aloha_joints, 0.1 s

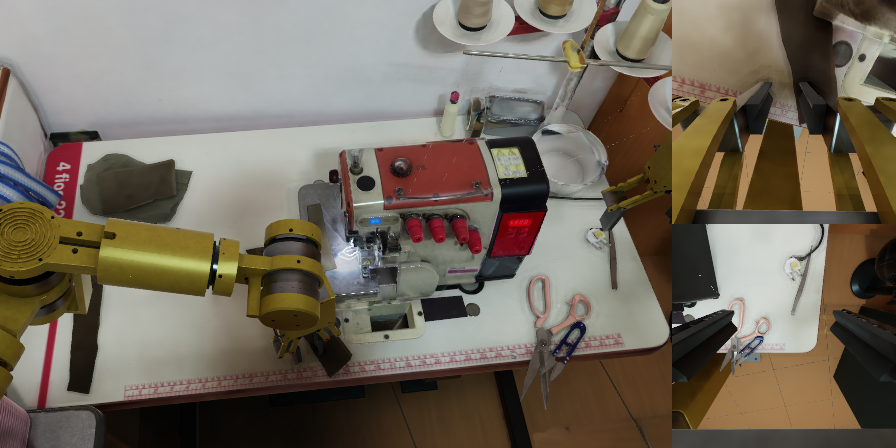R joints -47 41 86 -100 57 136 29, 432 -462 172, 2 0 -100, 0 -100 0, 91. L joints 5 95 17 -76 -89 74 -113, 336 58 25, 0 -1 -100, 27 -96 1, 29. Camera 9 48 986, 50 -5 -86, -11 -99 0
[0.095, 1.654, 0.301, -1.325, -1.550, 1.285, -1.967, 0.32, -0.812, 0.710, 1.494, -1.753, 1.002, 2.371, 0.506, 1.00]

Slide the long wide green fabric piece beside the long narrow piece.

[0.089, 1.653, 0.297, -1.330, -1.553, 1.290, -1.967, 0.33, -0.812, 0.710, 1.494, -1.753, 1.002, 2.371, 0.506, 1.00]
